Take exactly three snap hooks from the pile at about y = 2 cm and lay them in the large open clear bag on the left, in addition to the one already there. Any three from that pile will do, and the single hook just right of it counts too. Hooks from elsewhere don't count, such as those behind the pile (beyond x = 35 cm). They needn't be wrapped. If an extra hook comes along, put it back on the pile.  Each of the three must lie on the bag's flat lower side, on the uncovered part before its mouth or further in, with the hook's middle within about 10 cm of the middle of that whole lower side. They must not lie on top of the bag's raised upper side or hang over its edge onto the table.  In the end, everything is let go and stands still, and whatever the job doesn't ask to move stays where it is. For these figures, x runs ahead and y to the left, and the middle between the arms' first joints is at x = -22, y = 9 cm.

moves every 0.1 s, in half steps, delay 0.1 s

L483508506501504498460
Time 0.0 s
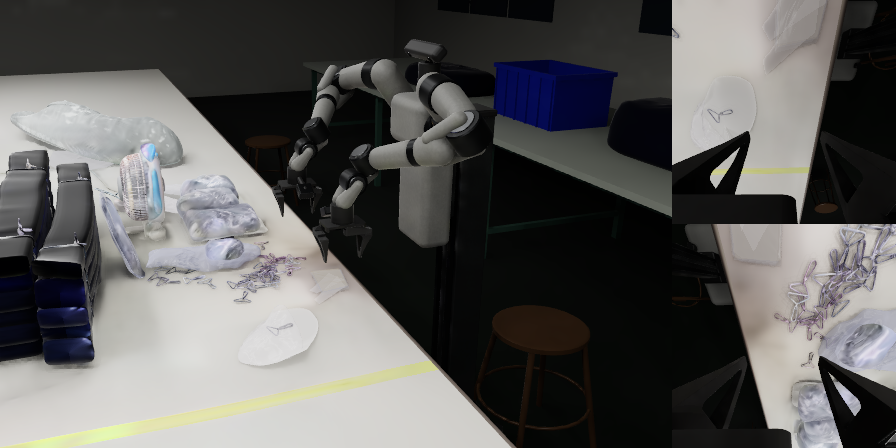C521 R470677742500600501405500469089e502589810 L502676655500600499594500535089e570589621

L461514513501508498460
L424526525500514500460
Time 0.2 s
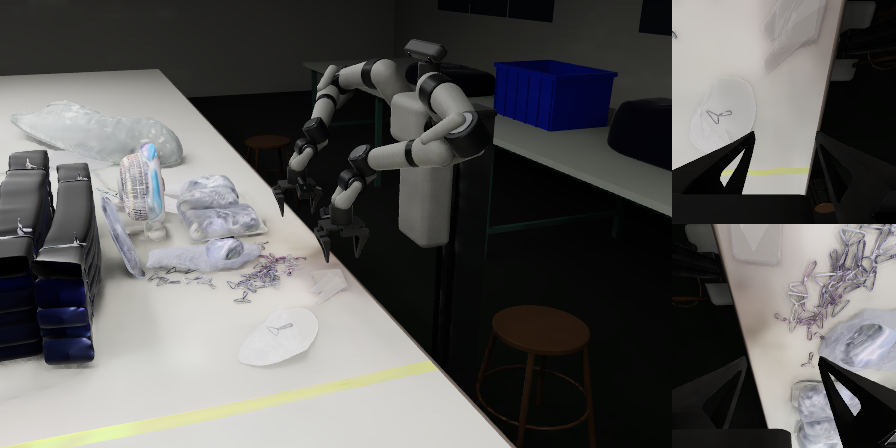C521 R470677742500600501405500469089e502589810 L500678655503600499594498533056e566591621

L399534537501520503475
L376540545502524505491
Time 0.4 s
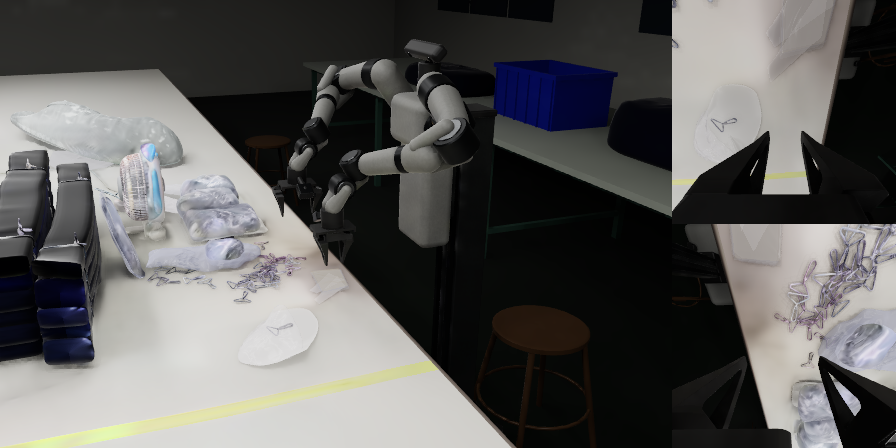C521 R470677742500600501405500469089e502589810 L491682658503600499596498528032e559596623

L373544553503524503500
L373546555502524501500e394552550
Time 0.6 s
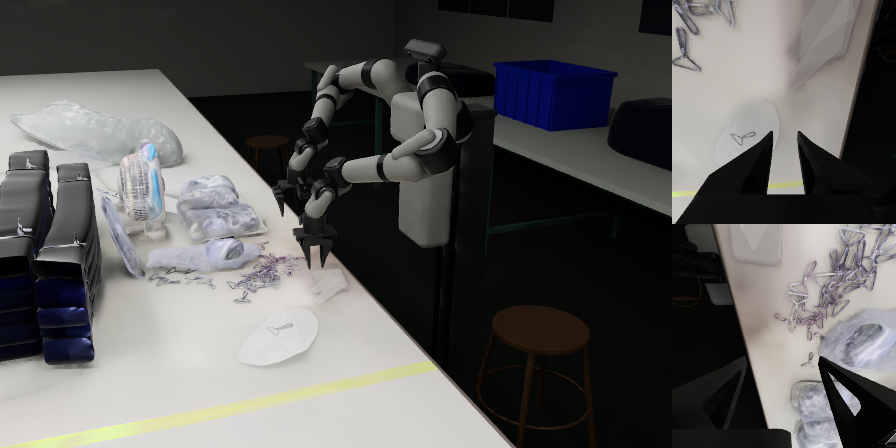C521 R470677742500600501405500469089e502589810 L479687661502600499598498520030e549602626

L372544557502526501500e396550559
L368540555501526503500
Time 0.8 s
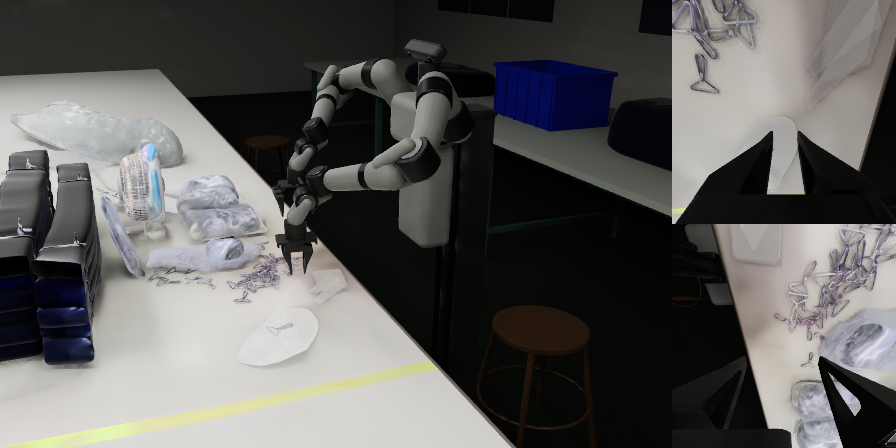C521 R470677742500600501405500469089e502589810 L468692665503600499599497512030e539607631

L367540557502524505500
L385548555503524503500
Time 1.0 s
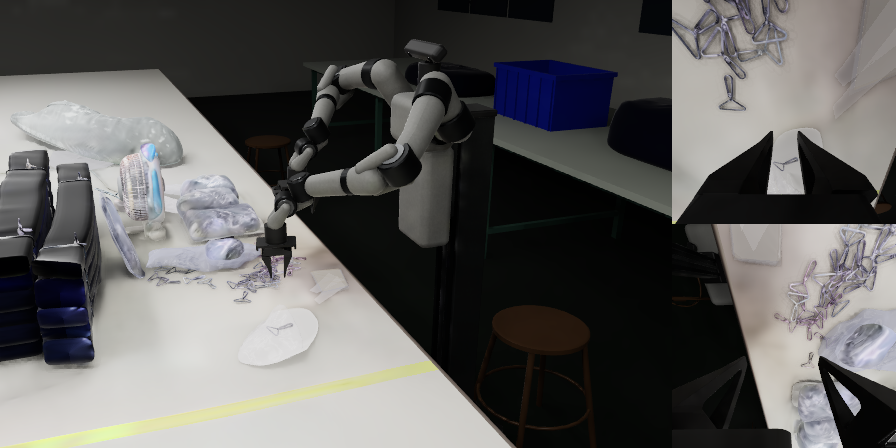C521 R470677742500600501405500469089e502589810 L454696669501600499600499504030e530612638

L399552554502522501500
L424542542502514501500
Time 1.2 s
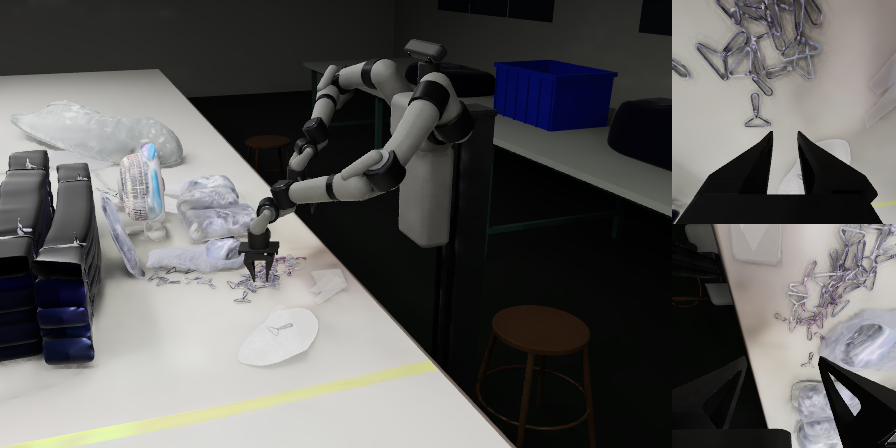C521 R470677742500600501405500469089e502589810 L444702673501600499600499497030e523616646

L445530537502508501500
L472514524
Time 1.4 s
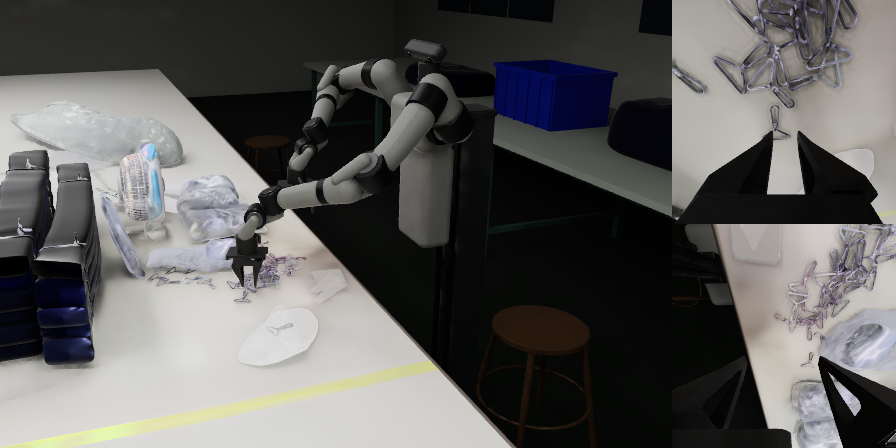C521 R470677742500600501405500469089e502589810 L438705676501600500600499494030e519619652

L488502510
L494496504
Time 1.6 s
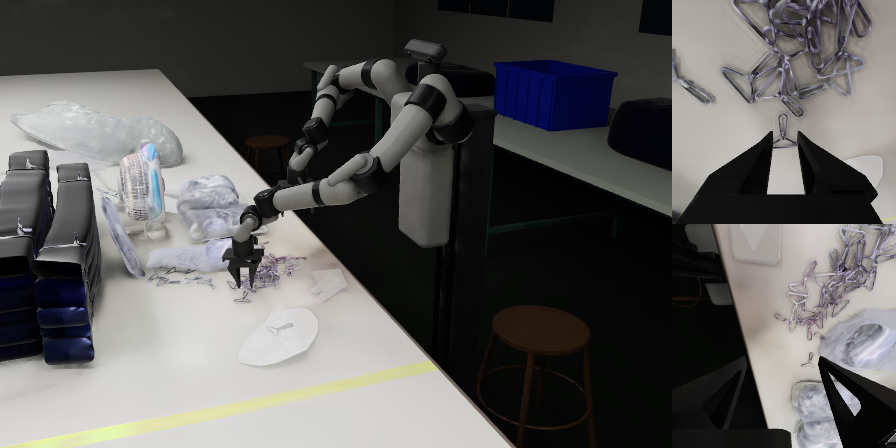C521 R470677742500600501405500469089e502589810 L437706677501600500600499494030e518619654

L496496500
L496496500
L496496500
L496496500
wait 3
L498504499500498500500
L498508499
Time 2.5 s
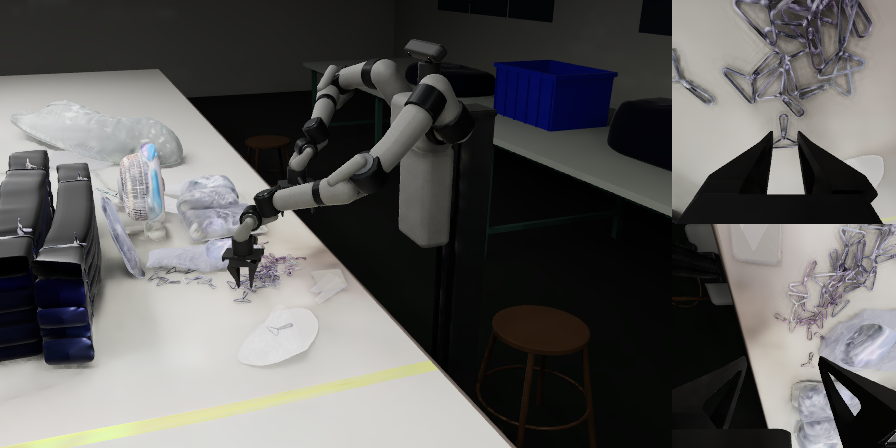C521 R470677742500600501405500469089e502589810 L437706677501600500600499493030e518619655

L497512497500494500500
L500516496501494498500
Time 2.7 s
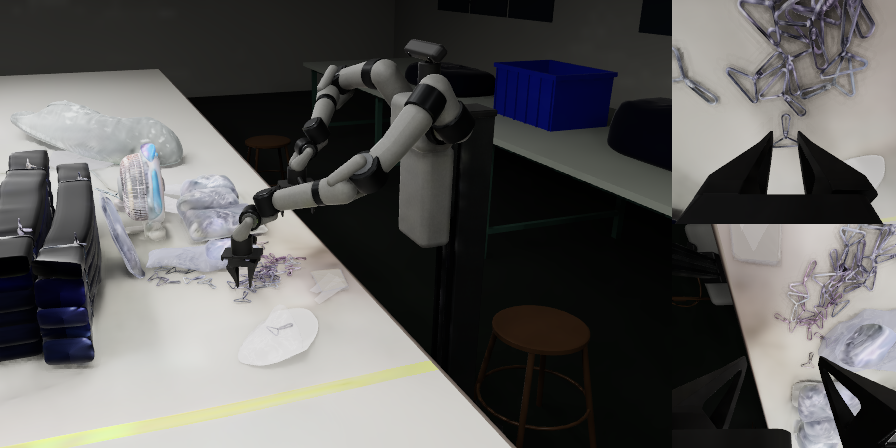C521 R470677742500600501405500469089e502589810 L437706677501600500600499494030e517620655

L500516496500494500500
L497512497
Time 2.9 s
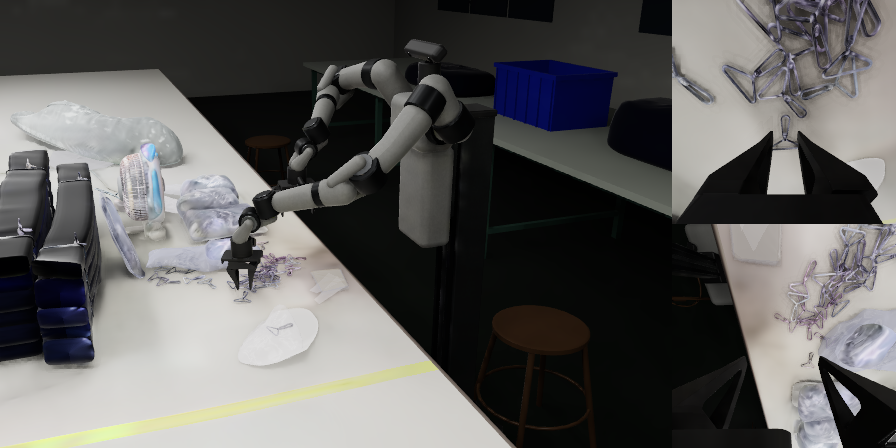C521 R470677742500600501405500469089e502589810 L437708676502600500600498496030e517620656

L497510497
L497510497
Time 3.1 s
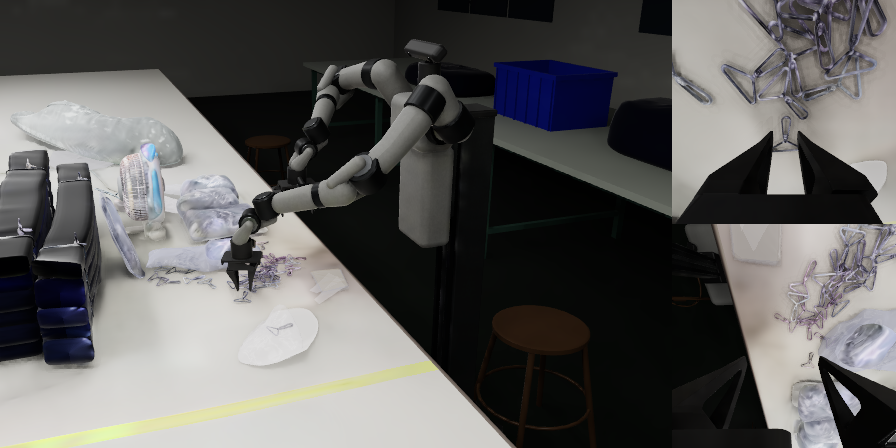C521 R470677742500600501405500469089e502589810 L436708676501600500600499497030e517621656

L499512497
L499514502
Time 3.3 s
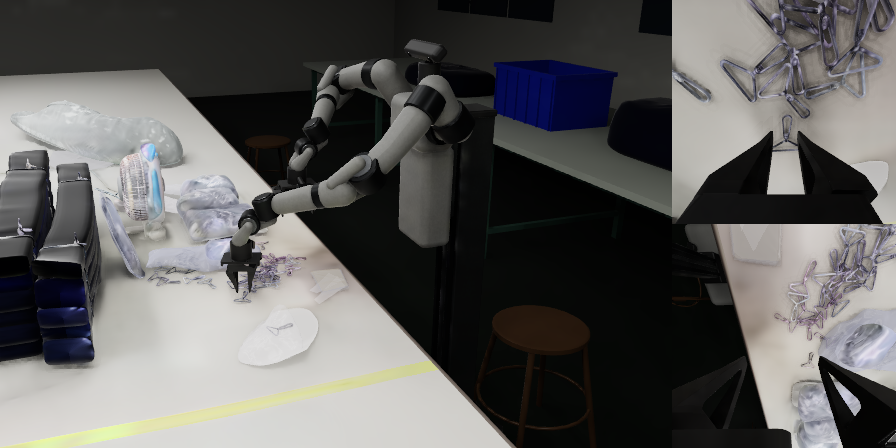C521 R470677742500600501405500469089e502589810 L436709676501600500600499497030e517621657

L500514500
L500512500
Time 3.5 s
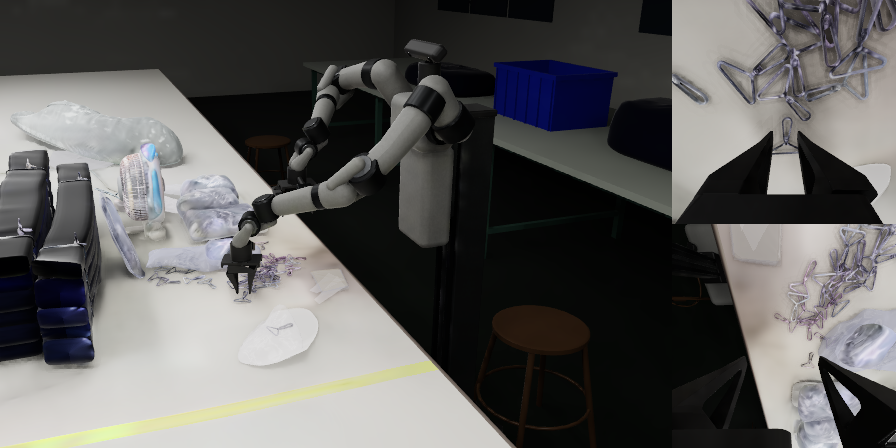C521 R470677742500600501405500469089e502589810 L436710676501600500600499497030e517622657

L500510500
L500510500
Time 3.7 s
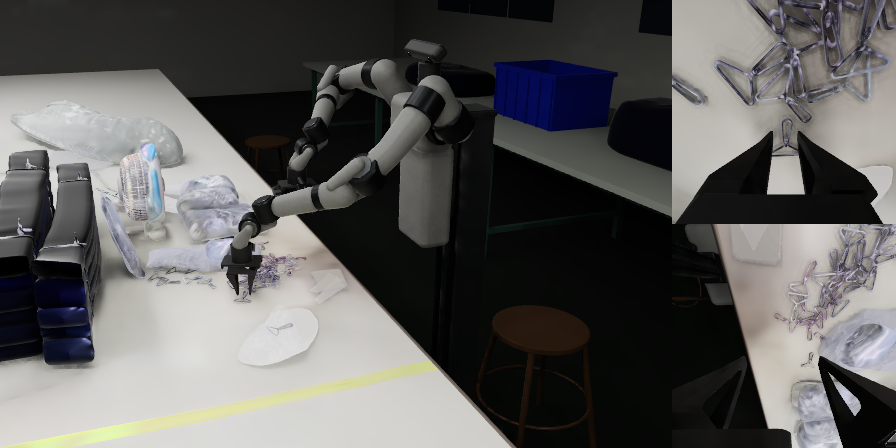C521 R470677742500600501405500469089e502589810 L436711676501600500600499497030e516622658

L498510499
L500512500
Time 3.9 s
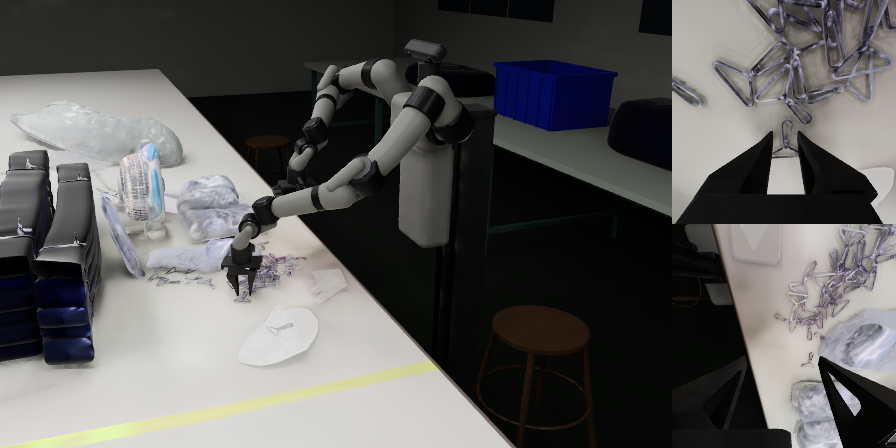C521 R470677742500600501405500469089e502589810 L436712676501600500600499497030e516622658

L500512500
L500512500
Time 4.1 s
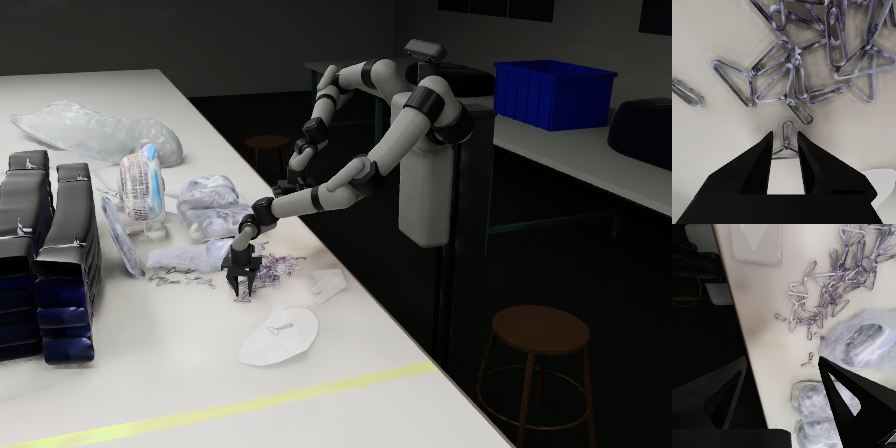C521 R470677742500600501405500469089e502589810 L436712676501600500600499497030e516622658

L502516501
L500500500
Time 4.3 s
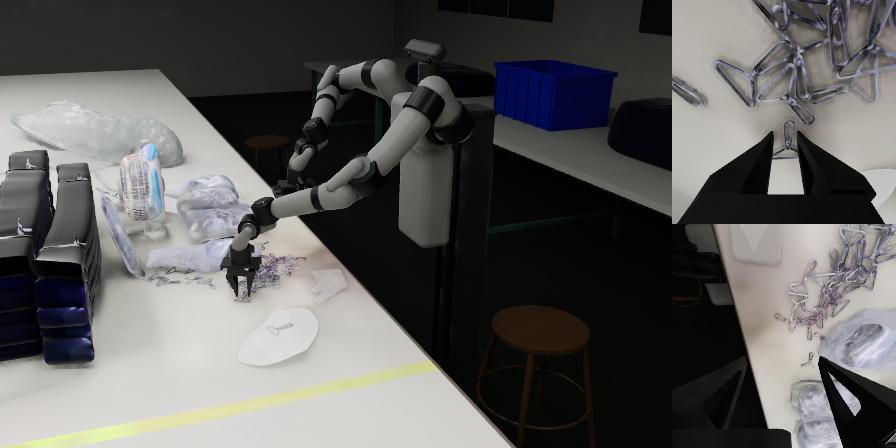C521 R470677742500600501405500469089e502589810 L436712676501600500600499497029e516622659

hold
hold
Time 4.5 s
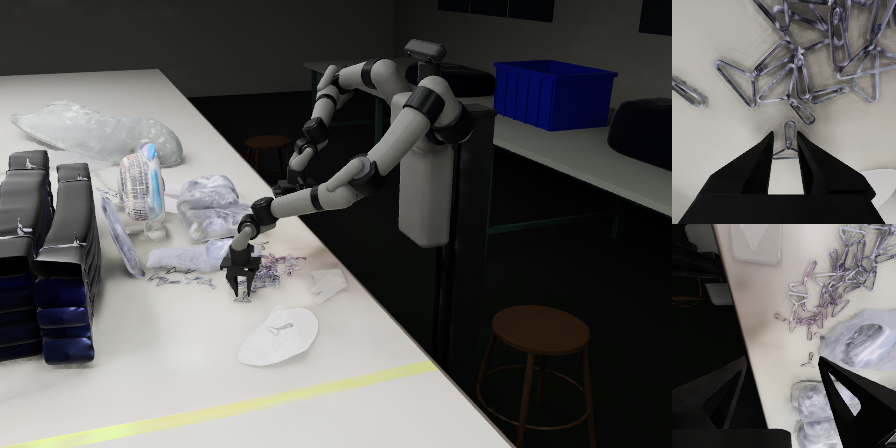C521 R470677742500600501405500469089e502589810 L436712676501600500600499497029e516622659

hold
L501502498500500500471
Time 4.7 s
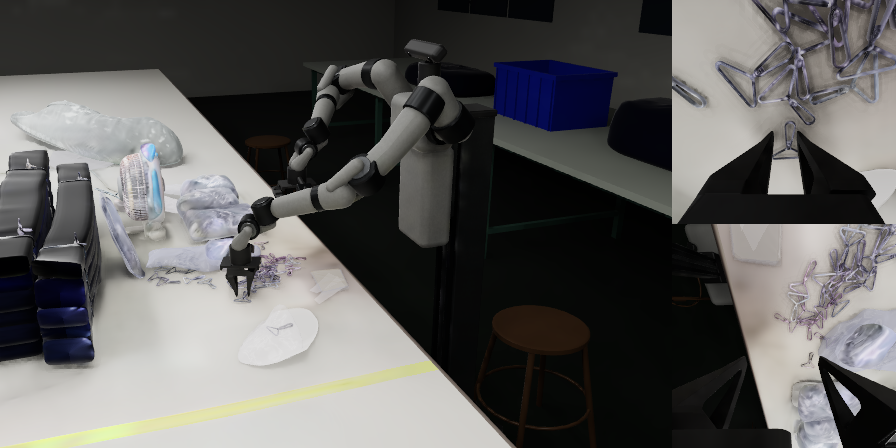C521 R470677742500600501405500469089e502589810 L436712676501600500600499497029e516622659

L501502498500500500471
L501502498500500500484
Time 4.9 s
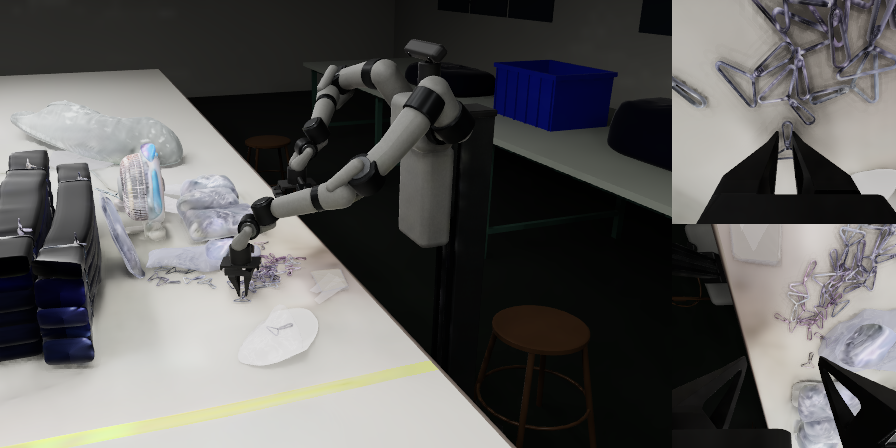C521 R470677742500600501405500469089e502589810 L436712676501600500600499497010e516622659

L501502498500500500491
L501500498500500500491
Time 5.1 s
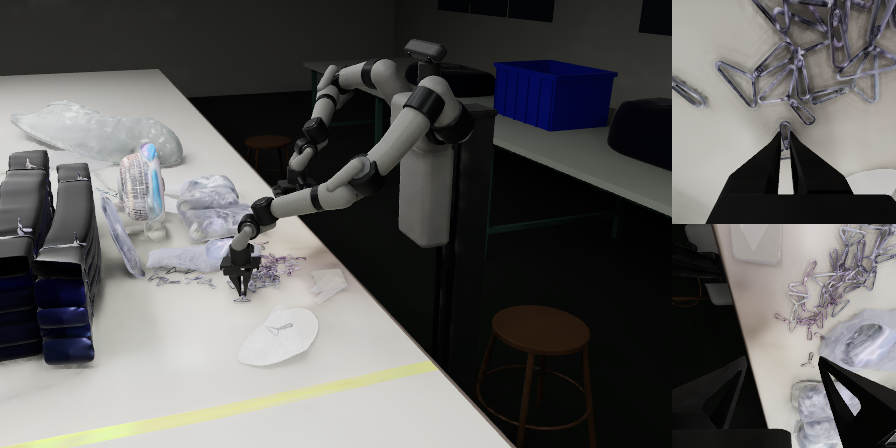C521 R470677742500600501405500469089e502589810 L436712676501600500600499497010e516622659

L501500498500500500491
L499496497
L498492499
L500484500
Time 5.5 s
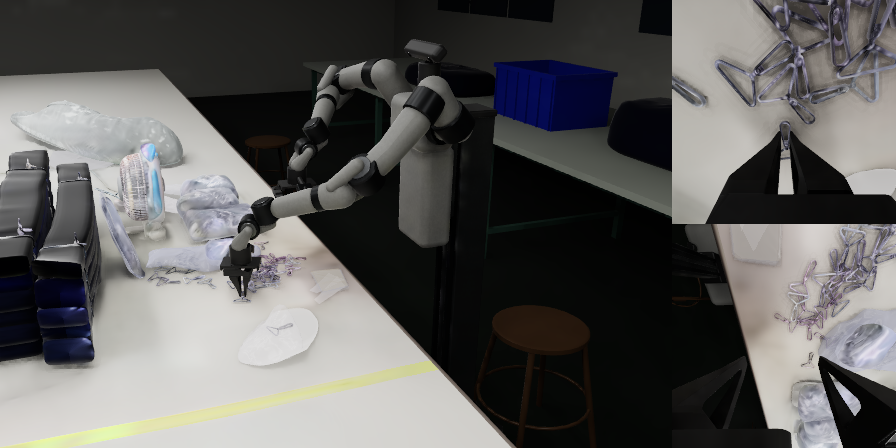C521 R470677742500600501405500469089e502589810 L436712676501600500600499497010e516622658

L499476502
L500462500
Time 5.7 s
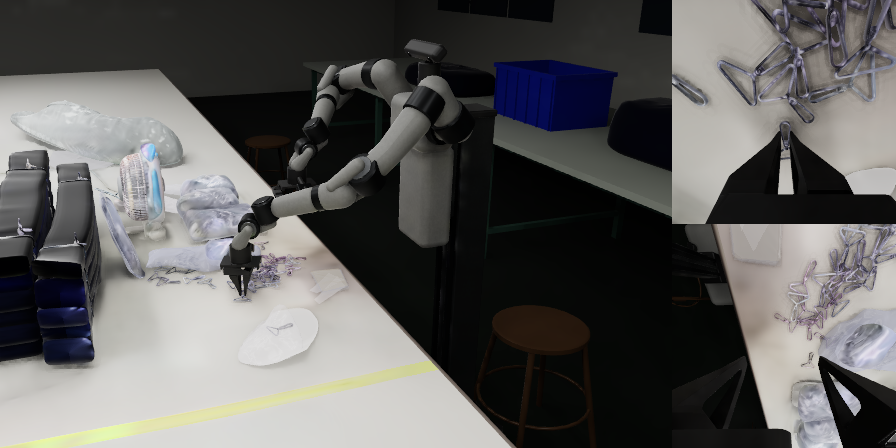C521 R470677742500600501405500469089e502589810 L435710676500600501600500497010e516621657

L503452499
L501440496
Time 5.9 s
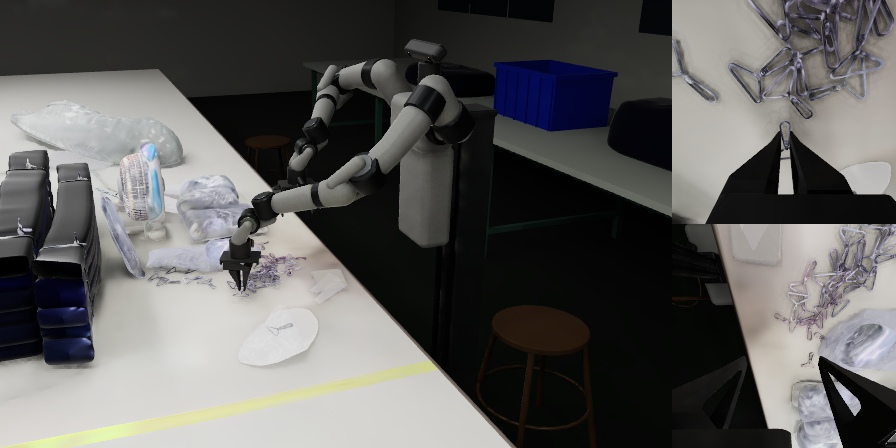C521 R470677742500600501405500469089e502589810 L435707676500600501600500497010e517620656

L501434496
L503458499
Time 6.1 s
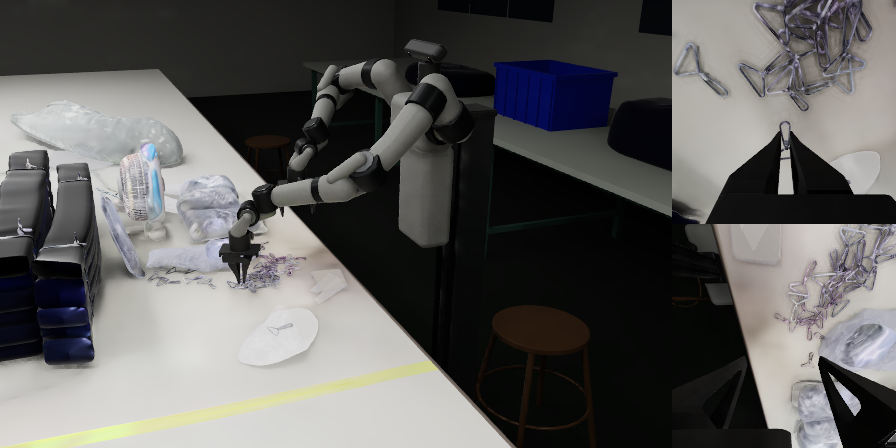C521 R470677742500600501405500469089e502589810 L435699676500600501600500497010e517617653

L503484497
L507502498
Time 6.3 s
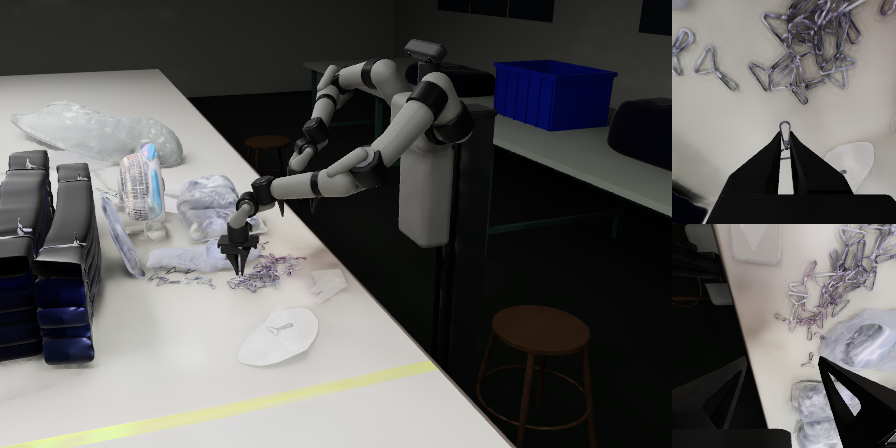C521 R470677742500600501405500469089e502589810 L434696676499600500600501497010e518615652

L508504501
L507504503
